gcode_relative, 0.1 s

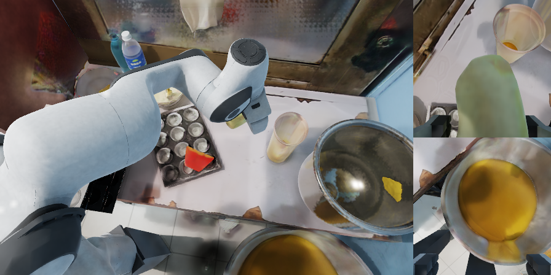R 330 -216 316, 0 -2 -100, 1 -100 2, 78. L 599 277 350, 19 5 -98, -26 -96 -10, 60. Camera 274 45 966, 26 33 -91, 79 -62 0

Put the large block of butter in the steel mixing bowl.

T2 G91 G1 X5.7 Y-13.1 Z1.0 A0.1 B-0.1 C-0.7 S56.3
